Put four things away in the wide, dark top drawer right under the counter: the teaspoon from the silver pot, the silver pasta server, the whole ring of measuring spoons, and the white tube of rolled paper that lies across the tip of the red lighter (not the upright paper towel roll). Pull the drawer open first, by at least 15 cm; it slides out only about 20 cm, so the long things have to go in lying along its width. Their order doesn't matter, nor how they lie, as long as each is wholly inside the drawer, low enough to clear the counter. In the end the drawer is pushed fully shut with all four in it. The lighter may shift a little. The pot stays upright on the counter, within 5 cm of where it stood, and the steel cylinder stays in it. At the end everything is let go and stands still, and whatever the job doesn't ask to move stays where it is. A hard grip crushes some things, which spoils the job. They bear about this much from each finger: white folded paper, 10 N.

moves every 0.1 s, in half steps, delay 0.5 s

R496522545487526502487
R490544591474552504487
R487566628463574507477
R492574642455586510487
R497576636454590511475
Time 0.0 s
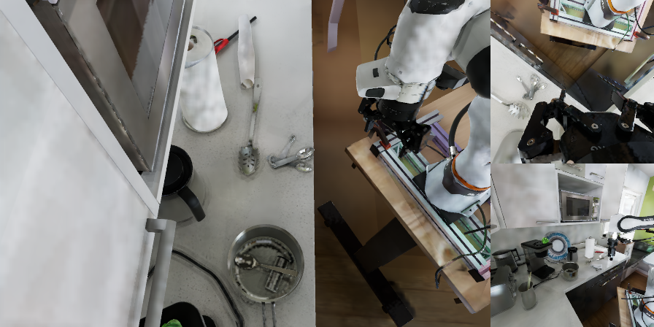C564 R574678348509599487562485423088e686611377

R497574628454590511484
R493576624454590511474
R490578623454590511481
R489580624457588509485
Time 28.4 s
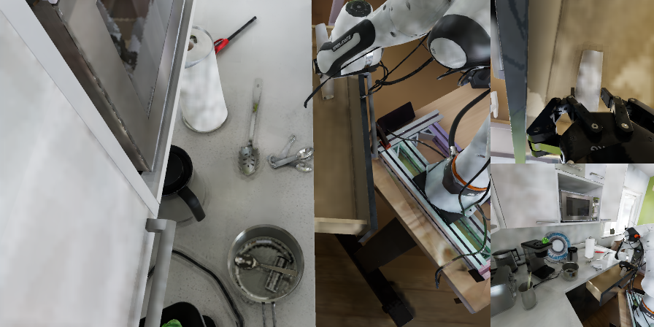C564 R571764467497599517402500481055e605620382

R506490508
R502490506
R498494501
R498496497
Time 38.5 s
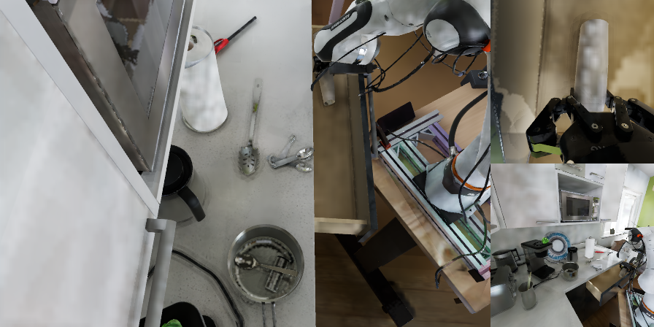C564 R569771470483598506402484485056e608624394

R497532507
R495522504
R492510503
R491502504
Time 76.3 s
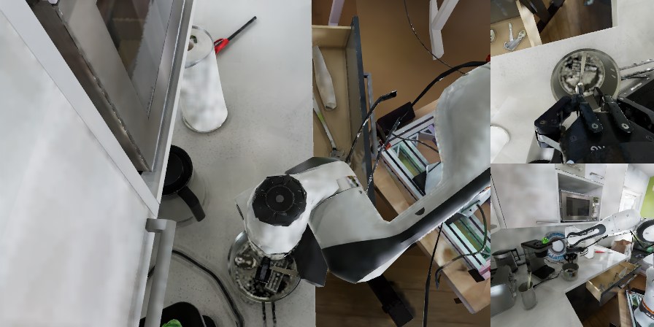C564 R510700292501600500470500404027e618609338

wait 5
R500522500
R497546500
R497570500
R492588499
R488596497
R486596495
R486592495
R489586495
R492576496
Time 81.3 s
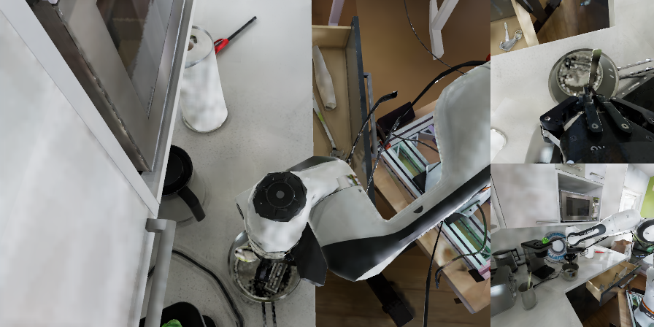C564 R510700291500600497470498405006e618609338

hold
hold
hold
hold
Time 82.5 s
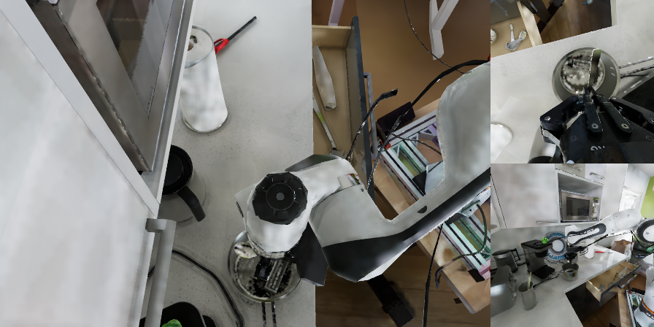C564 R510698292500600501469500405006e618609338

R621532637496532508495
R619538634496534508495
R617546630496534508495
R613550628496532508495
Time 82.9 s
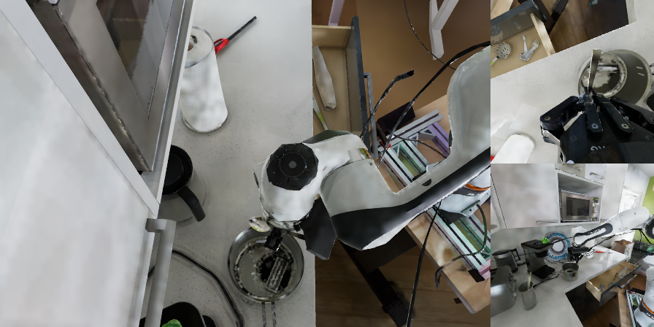C564 R519701309503600502456503410006e627604345

R609554626496532508495
R608556625497532510495
R604560623497532510495
R601562619497532510495
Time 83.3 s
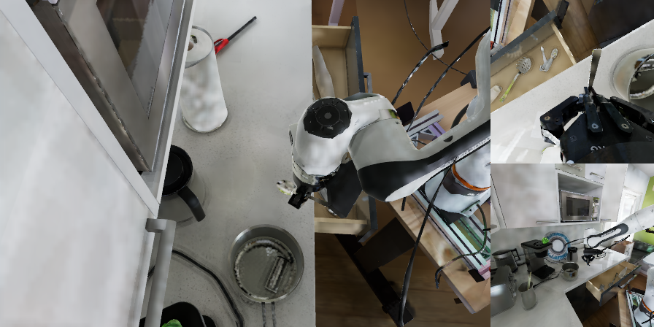C564 R535706331504600502441504419006e643600356

R586574598497528510495
R569584578497522510495
R543598546497514510495
R522606524499508508495
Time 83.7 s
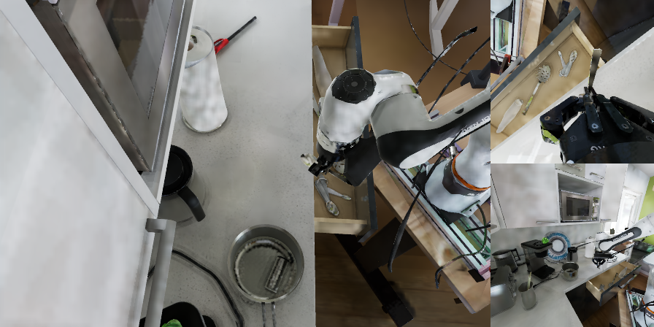C564 R550715352504600502428504430006e656600362

R507614510500502507495
R497620507
R493626507
R490628507
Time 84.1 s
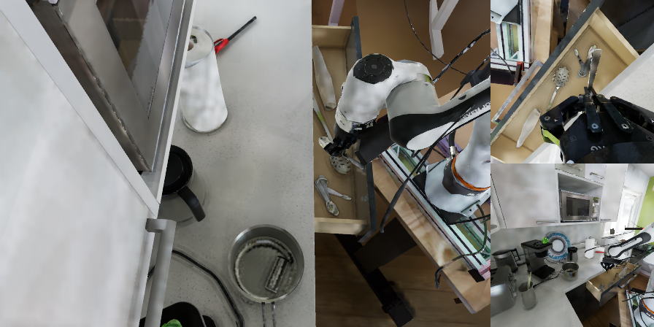C564 R563727368503600500419503441006e663601365

R489622505
R489616508
R489602513
R487588517
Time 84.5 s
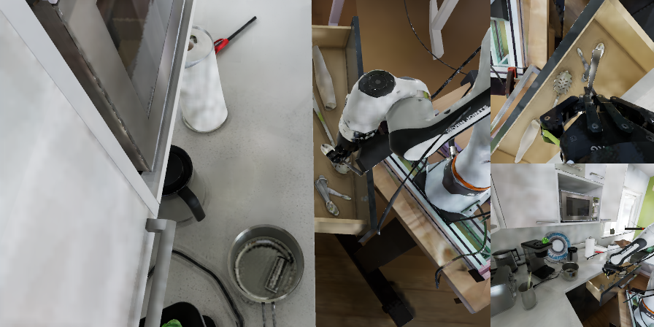C564 R566742369500600500418500443006e654601363

R485578516
R481572514
R485552516
R486532518
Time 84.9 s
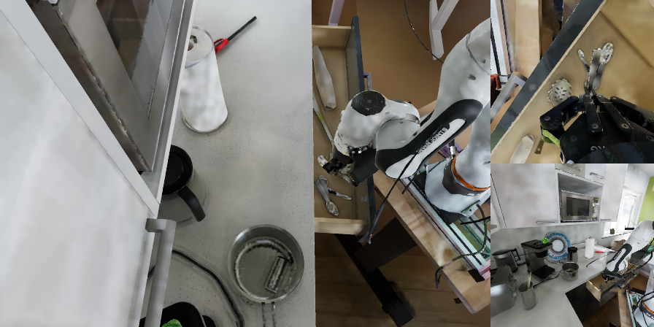C564 R567759368500600498417499444006e634602359

R487516519
R487504517
R488500514501500504515
R489500513501500504515
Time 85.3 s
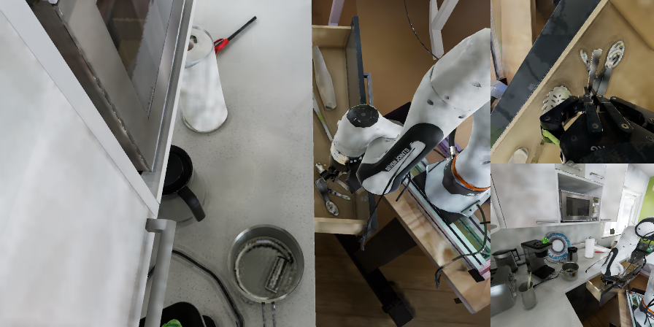C564 R567770367501600499418500443006e619607352

R493500510500500503514
R496502508501500502505
R498502504
hold
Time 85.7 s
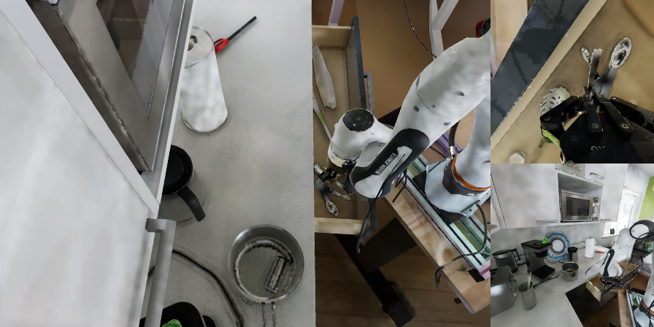C564 R566773368502600499418501443006e614609352

hold
hold
hold
hold
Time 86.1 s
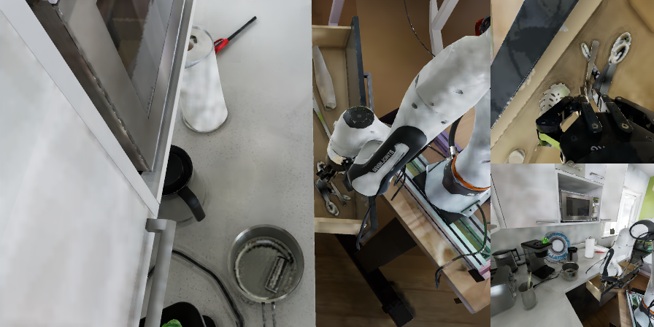C564 R565772370500600499418500443021e614609352

hold
R506474498500498500500
R512450499498496501500
R513426498498494504500
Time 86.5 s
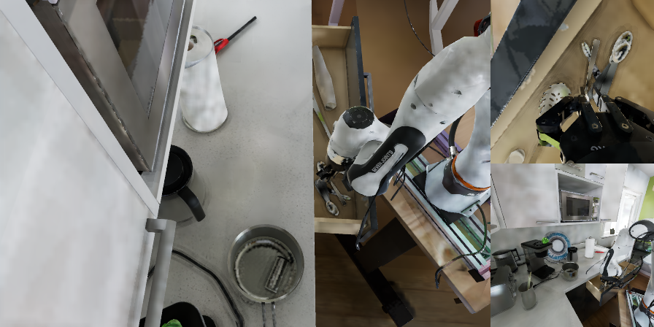C564 R565773370500600500418500443021e613609352

R519410492494492505500
R524390485490490507500
R527378483487488509500
R529364492485484511500
R531356505487482512500
R537374545486478515500
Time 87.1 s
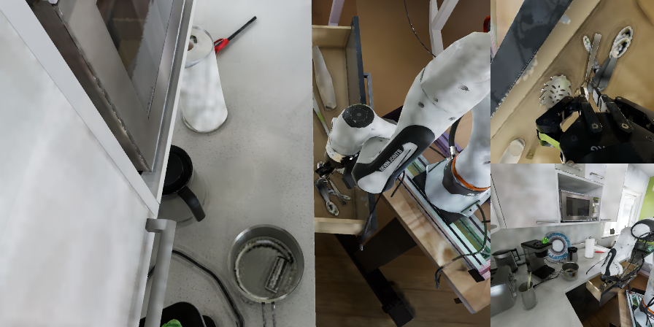C564 R563769372499600503421501439021e618607353

R543398580487474517500
R552434613489472515500
R556460632491470514500
R554478639492470513500
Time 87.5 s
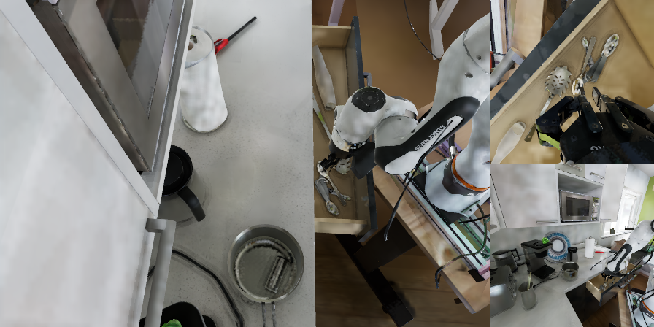C564 R563754373495600500426497433021e638602361

R550484644492468513500
R547484646495468514500
R547484646492466513500
R562484630491466514500
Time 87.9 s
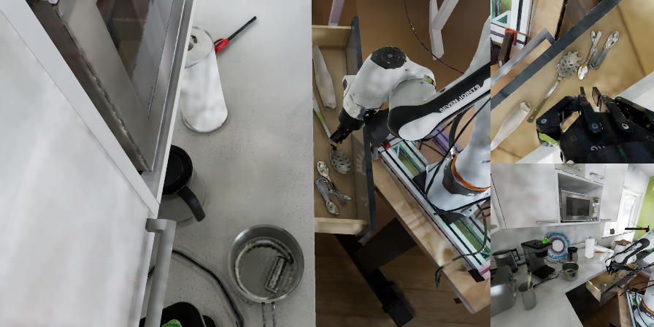C564 R566740386487599494435487425021e661602369

R579486616489464515500
R605488590488464518489
R623490564487466519489
R636494545487466519485
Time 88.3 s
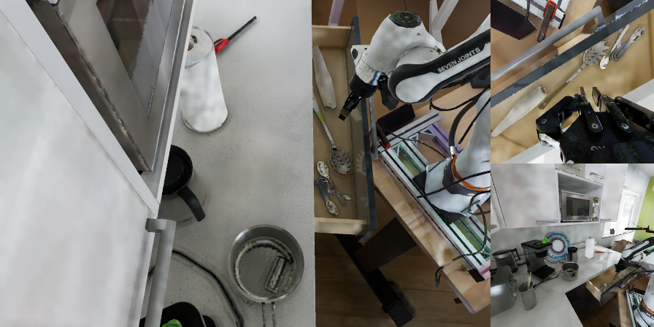C564 R574739410481598490447481417021e668604374

R641498534490466520493
R614524528491468521493e613562509
R585548525491470521500e586562537
R547572520491472519500
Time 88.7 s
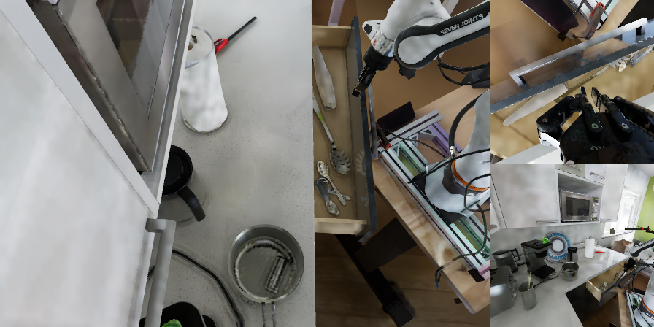C564 R587738430477596484462476410013e675607378

R521588519492472516500
R497580517494478512500
R485568516496484508500
R472548513499490506500
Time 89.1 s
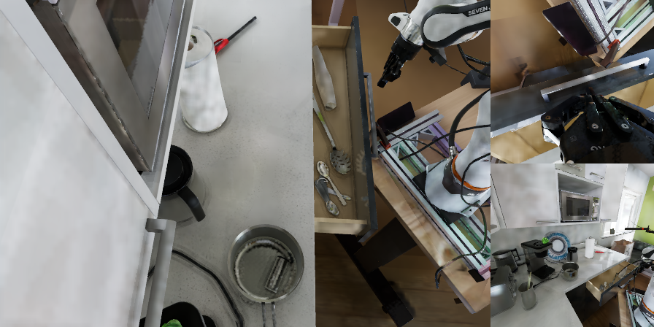C564 R606740436474594478476471407002e687612377

R468534511501494504500
R465522510501496504500
R464514509
R453510510
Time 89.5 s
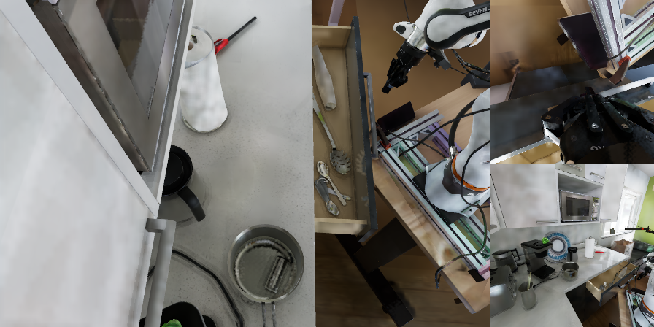C564 R614752439470591471489466407001e693619387

R441508511
R422506512
R402504512
R376502513
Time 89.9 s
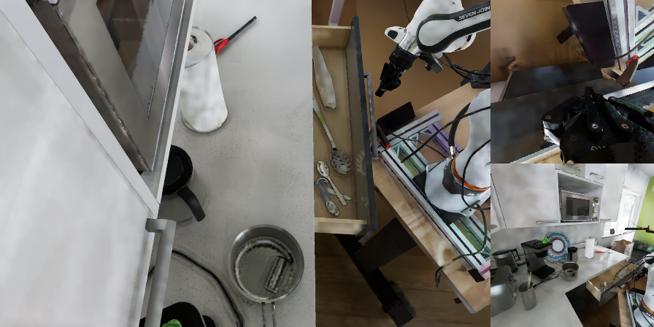C564 R610757440470590469493465406001e691622394

R356502513499502506500
R345502514499504508500
R342502513499504508500
R347502514496504508500
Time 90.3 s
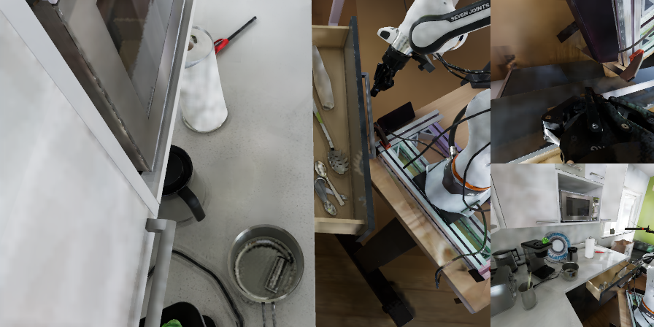C564 R604758441471591469494466406001e688623398

R356502513496504508500
R378502512496506508500
R395504512496506508500
R414504511495506506500
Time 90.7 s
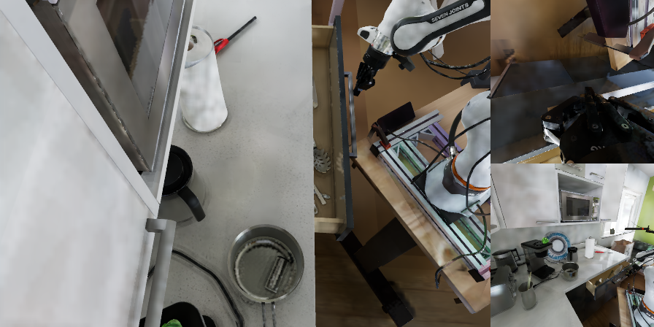C564 R588758442473591470495467406001e679624406

R427506511495504506500
R438506510495504506500
R445506510496504505500
R450506509495504504500
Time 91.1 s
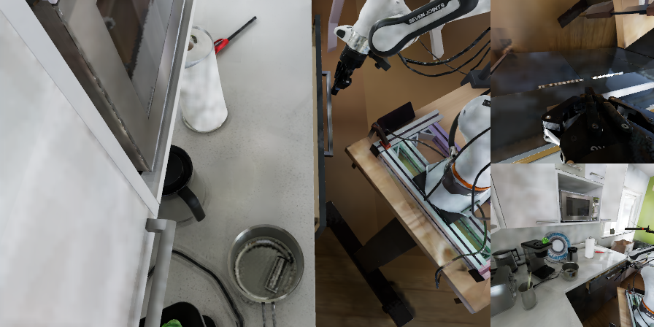C564 R572758442472591470495468406001e671627413

R451506511495504504500
R450506509495504504500
R450506509497504502500
R457506509497504502500
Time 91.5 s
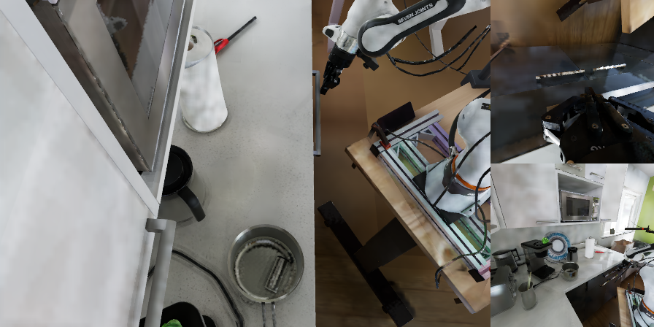C564 R562758443471591470495467406001e666630417

R466504507497504502500
R469502508495504504500
R470502507496504505500
R470502507496504505500
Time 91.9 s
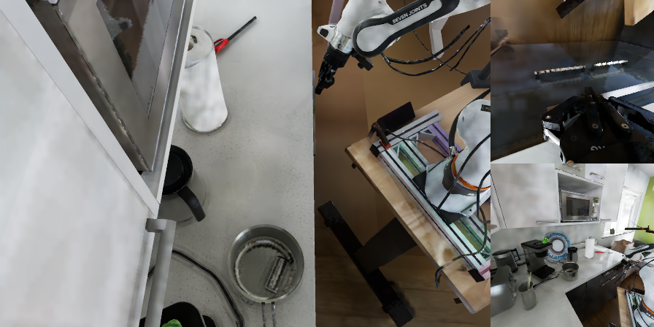C564 R559758443470591470495467406001e664631418

R470502507496504505500
R470500507496504505500
R470500507496504505500
R498480504502502499529
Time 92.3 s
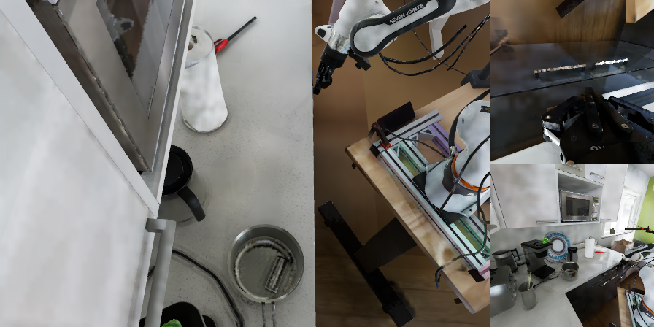C564 R557759444471591470495467406001e662632419

R526460501506502495529
R552440497512500489540
R577426491515498484540
R600428484519498479540
R615432481518498474540
R595460481514498478540
R569482482507500483539
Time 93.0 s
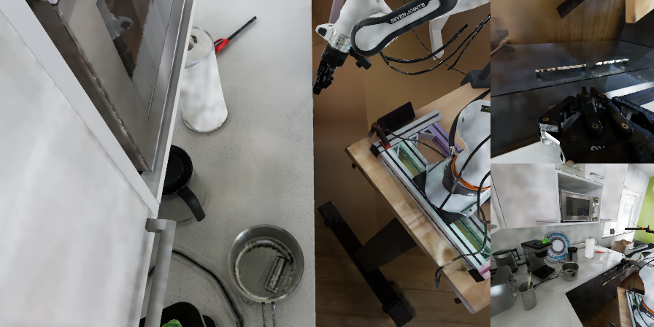C564 R558757444471591471495468405017e663630417

R541500485502500489530
R522504486498498494521
R515504489498498497512
R511502492
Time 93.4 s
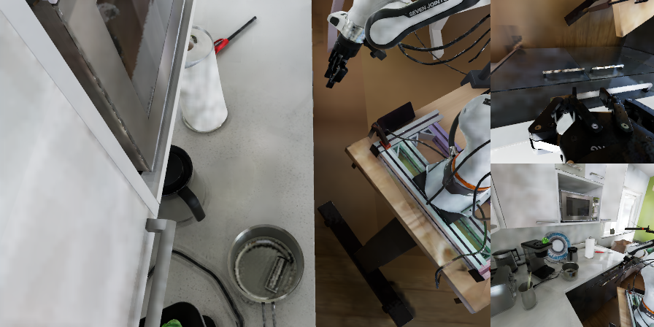C564 R567745444475594478495476403053e668621407

R510502493
R506500495
R503500498
hold
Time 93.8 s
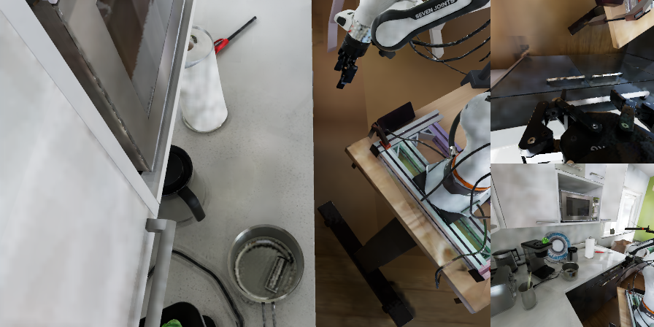C564 R573743443480596481493480402086e668615400

hold
hold
hold
hold
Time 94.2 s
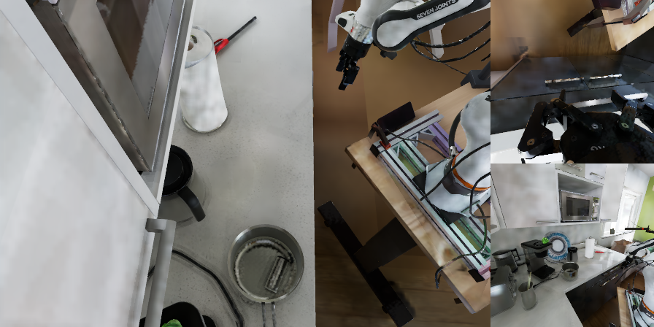C564 R574744442481596480494479402088e668615400

hold
hold
hold
hold
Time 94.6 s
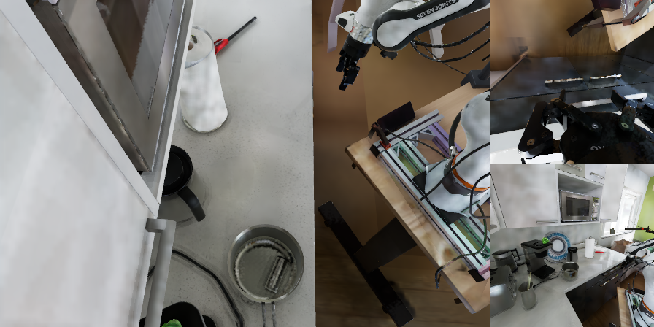C564 R574743442481596480494479402088e668615400

hold
hold
hold
hold
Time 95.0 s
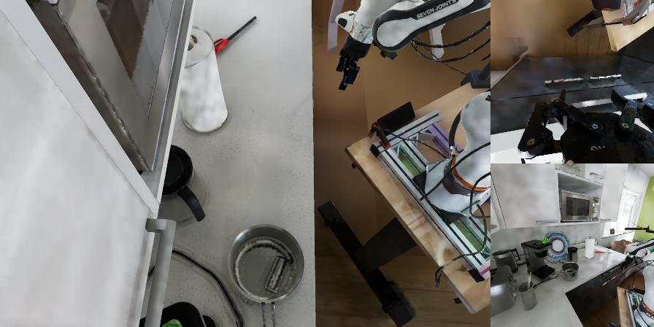C564 R574743442481596480494479402088e668615400

done
